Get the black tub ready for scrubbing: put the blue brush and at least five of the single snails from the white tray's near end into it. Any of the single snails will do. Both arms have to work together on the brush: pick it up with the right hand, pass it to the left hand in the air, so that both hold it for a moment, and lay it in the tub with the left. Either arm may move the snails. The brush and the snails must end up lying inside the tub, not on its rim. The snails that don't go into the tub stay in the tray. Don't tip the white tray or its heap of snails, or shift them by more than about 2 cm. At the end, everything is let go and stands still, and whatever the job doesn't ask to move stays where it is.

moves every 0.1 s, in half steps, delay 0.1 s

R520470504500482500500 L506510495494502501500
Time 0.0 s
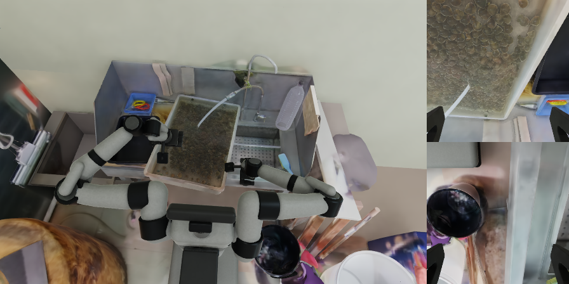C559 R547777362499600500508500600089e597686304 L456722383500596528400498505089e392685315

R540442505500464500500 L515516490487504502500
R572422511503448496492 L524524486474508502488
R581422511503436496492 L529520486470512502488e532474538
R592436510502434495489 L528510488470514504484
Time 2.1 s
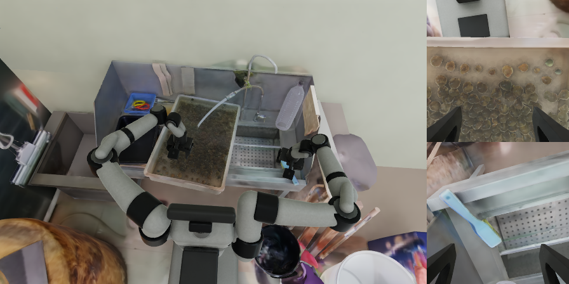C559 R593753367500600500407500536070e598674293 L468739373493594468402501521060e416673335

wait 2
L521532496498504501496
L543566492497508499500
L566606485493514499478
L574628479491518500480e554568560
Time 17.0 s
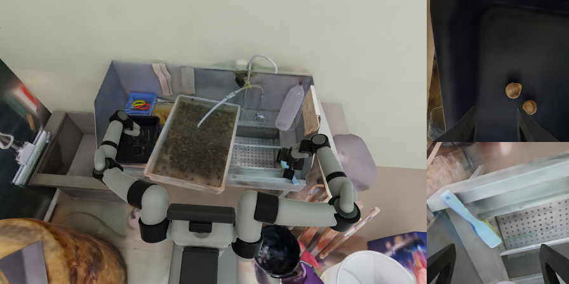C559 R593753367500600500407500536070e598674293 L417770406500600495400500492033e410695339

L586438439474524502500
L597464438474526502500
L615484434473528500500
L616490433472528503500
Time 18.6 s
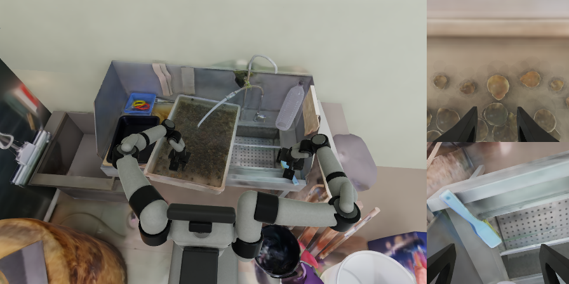C559 R593753367500600500407500536070e598674293 L463780376492592462402501522033e426688347

L497544486
L498552479
L497552477
L496538487
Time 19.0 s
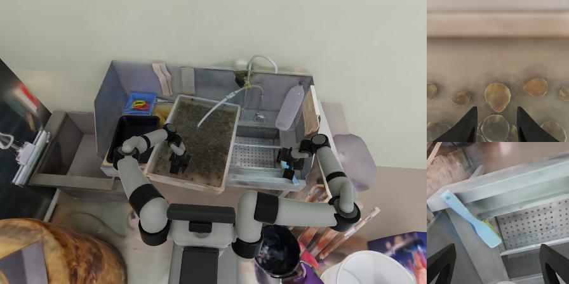C559 R593753367500600500407500536070e598674293 L462790374491592463403500523033e426692347

L496528488
L500516491
L500508496
L499504498500500500467
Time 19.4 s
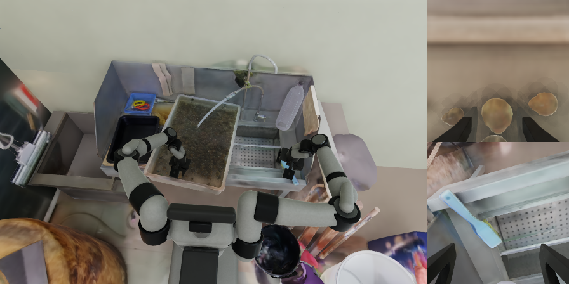C559 R593753367500600500407500536070e598674293 L462792372492592463403500523033e425695347

L499502498500500500467
L499502498500500500478
L501502497500500500478
L499502498500500500478
hold
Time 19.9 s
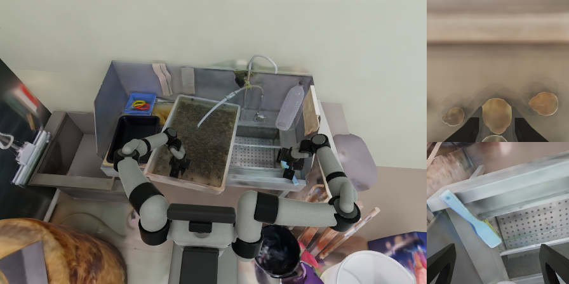C559 R593753367500600500407500536070e598674293 L462792372491593463403500523023e425694347

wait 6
L492466502
L487430506
L470390521504496500490
L459368538511494499490
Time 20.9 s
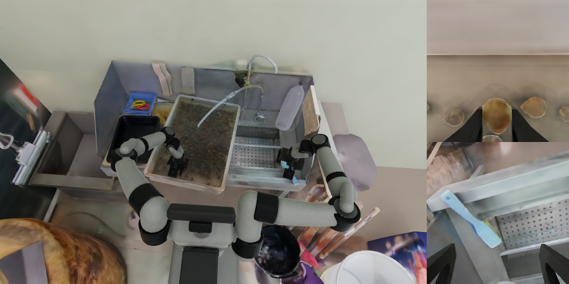C559 R593753367500600500407500536070e598674293 L459779374493593463402501520023e422687343

L430384553518488500490
L408412557521484501490
L393448562524478499490
L385472571529474499490e443508461
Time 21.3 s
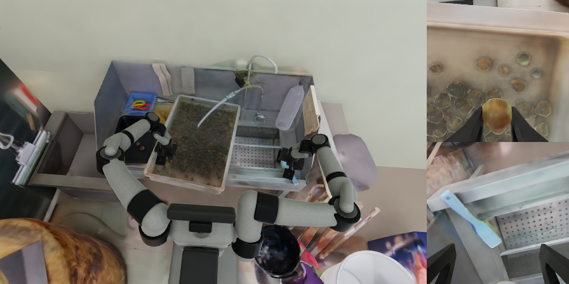C559 R593753367500600500407500536070e598674293 L443765384495597475401498511023e416678337

L381490571528472497490e443522466
L378508556524474499490
L385522555523476497490
L387528561523476497490
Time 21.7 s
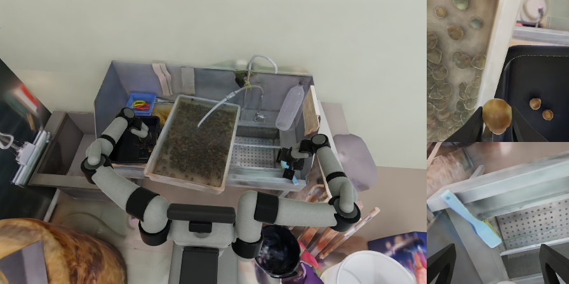C559 R593753367500600500407500536070e598674293 L419764399499600496400499494023e407683333

L403560553517480498490
L421594539510488497490
L455616522501496497490
L488622513497500495490
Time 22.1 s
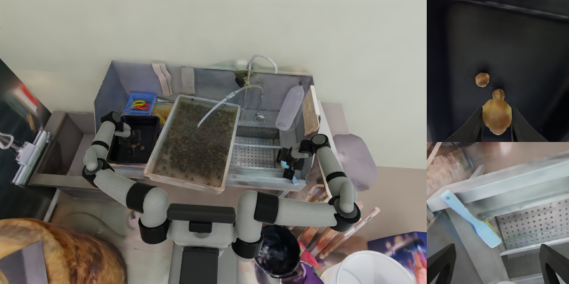C559 R593753367500600500407500536070e598674293 L398778408497600506402498483023e405695335

L509594509496502493490
L509566509
L511532508500500496514
L515508508503500496510
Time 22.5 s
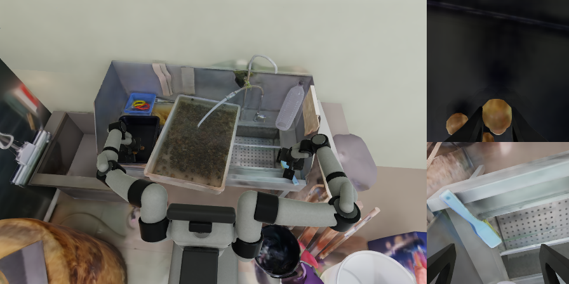C559 R593753367500600500407500536070e598674293 L397795408498600503401498483023e409707339

L513496509503500496509
L511492508
L508492507
L507494505
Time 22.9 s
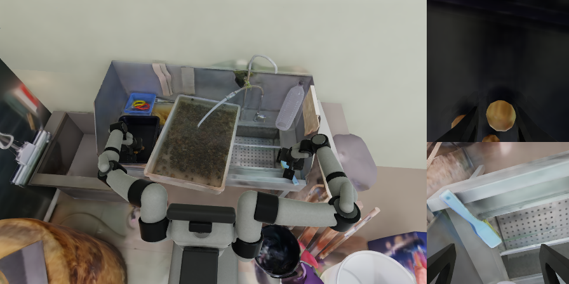C559 R593753367500600500407500536070e598674293 L398794409499600504401500483031e409708339

L508494507
L504496504
L502496504
L504496503
L504496503
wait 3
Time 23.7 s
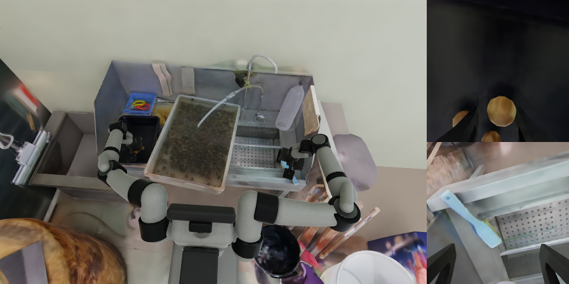C559 R593753367500600500407500536070e598674293 L398794409499600505401500483031e409706339

L507462496
L513422494
L518378487493508504500
L524358477487514504500
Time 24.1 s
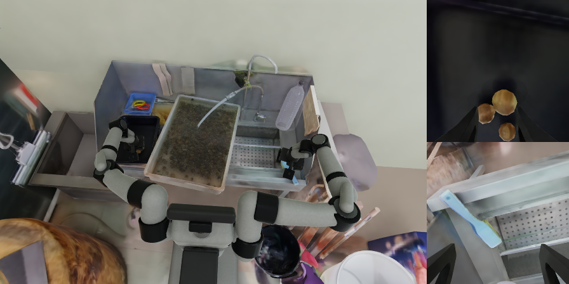C559 R593753367500600500407500536070e598674293 L403782407501600501401501485031e408699338

L566384463479522504500
L596416446472528503500
L614454437470530502500
L623480437470530502500
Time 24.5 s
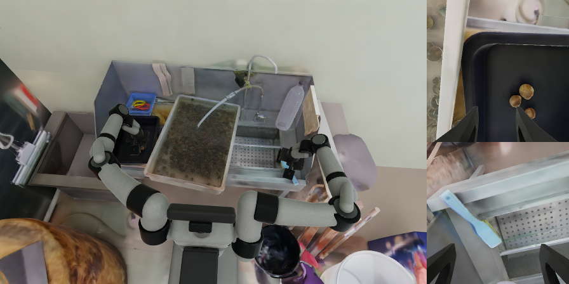C559 R593753367500600500407500536070e598674293 L420764396499598482400499502031e414685339

L624498434472530503500
L624506434474528502500
L611536445483520502500
L600564455492512502500
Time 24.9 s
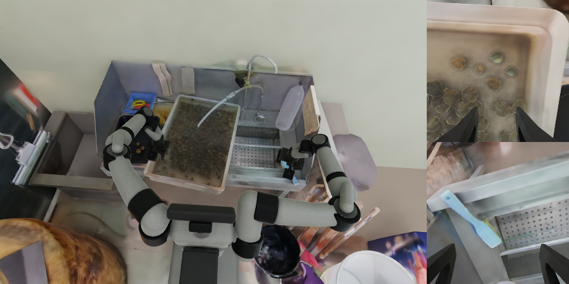C559 R593753367500600500407500536070e598674293 L445767383494593465402501519032e424680343

L563572464496506500500
L528570475
L507544487
L504516494
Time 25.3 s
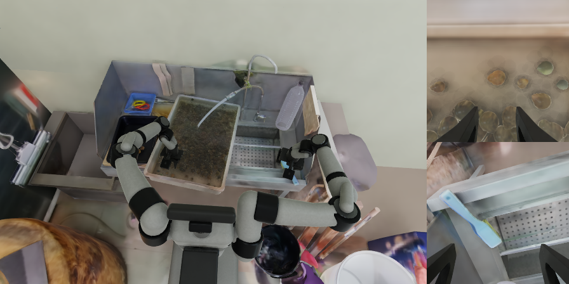C559 R593753367500600500407500536070e598674293 L453780377492592462403501522032e427684346

L502504499
hold
hold
L498522492
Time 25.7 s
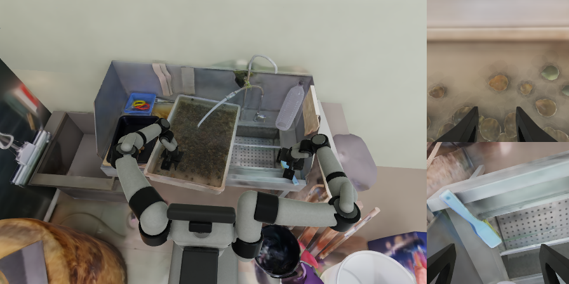C559 R593753367500600500407500536070e598674293 L454780377492593463403501523032e426686346

L496544484
L493554477
L490556471
L495540480
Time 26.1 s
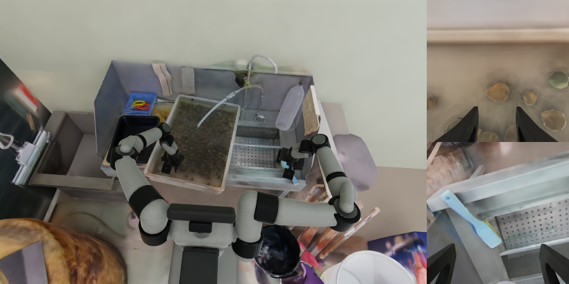C559 R593753367500600500407500536070e598674293 L453789374492593463403500523032e425689346

L496528487
L496516493
L497510495
L500506496500500500468
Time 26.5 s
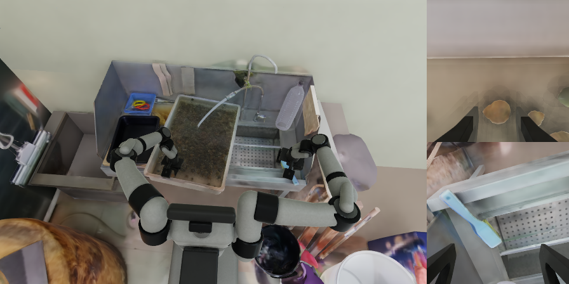C559 R593753367500600500407500536070e598674293 L453792373492593463403501523027e424691345

L498504496500500500468
L498504496498498501479
L496504497498498501479
L496504497498500501479
L497504495
L498504496
L498504496
L498504496
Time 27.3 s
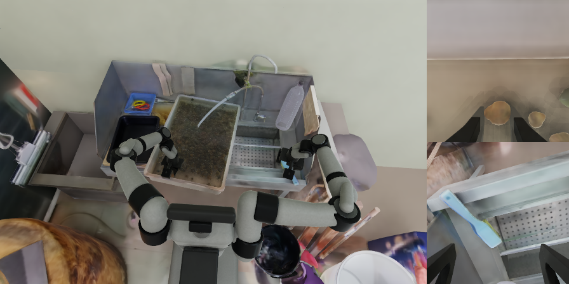C559 R593753367500600500407500536070e598674293 L453792373493593463402501522022e423692345

hold
L494466501
L489430505
L472390521507496501490
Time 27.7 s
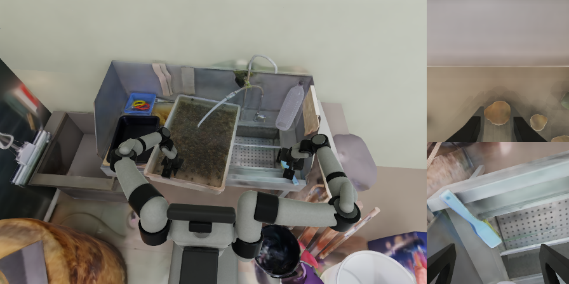C559 R593753367500600500407500536070e598674293 L452789371493591460402502522022e423688344

L460366540513492500490
L432382556521484501490
L410412562523478502490
L391450572525472501490
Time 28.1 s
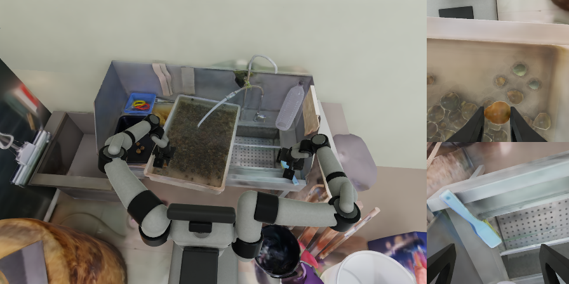C559 R593753367500600500407500536070e598674293 L441767381496596471401500511022e418677338

L386474577527470500490
L389504573526470498490
L389528564524472499490
L407564555518476500490
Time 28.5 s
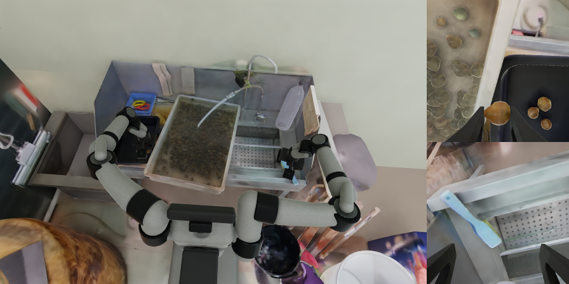C559 R593753367500600500407500536070e598674293 L415767398500600492401499489022e412683336

L423590547513482498490
L453610526505492497490e494592523
L485618514e504596525
L503594505
